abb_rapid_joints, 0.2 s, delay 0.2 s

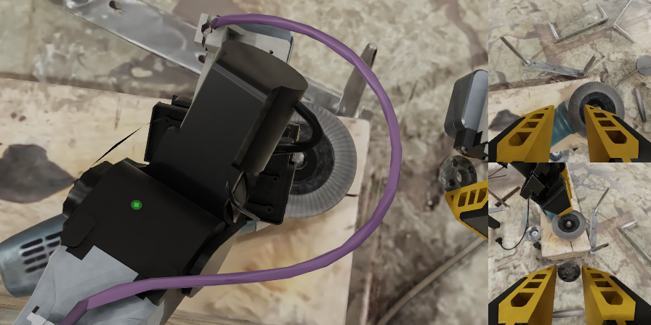R joints -1 108 95 -62 -45 -69, 405 -151 294, 19 70 -69, 96 -27 -2, 29. L joints -32 114 97 -38 -10 -15, 449 11 258, 56 -15 -81, -25 -97 1, 37. Camera 168 -1 1091, 29 1 -96, 1 -100 -1
T_ROB_R: MoveAbsJ [-1.1,108.5,95.1,-62.3,-44.8,-69.0], vmax, fine, tool0;
T_ROB_R: g_MoveTo 29.4;
T_ROB_L: MoveAbsJ [-32.3,113.7,96.6,-38.4,-9.6,-15.1], vmax, fine, tool0;
T_ROB_L: g_MoveTo 36.9;

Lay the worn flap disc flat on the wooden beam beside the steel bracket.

T_ROB_R: g_MoveTo 0.0;
T_ROB_L: MoveAbsJ [-32.7,114.9,96.2,-38.0,-9.4,-15.0], vmax, fine, tool0;
T_ROB_L: g_MoveTo 35.9;
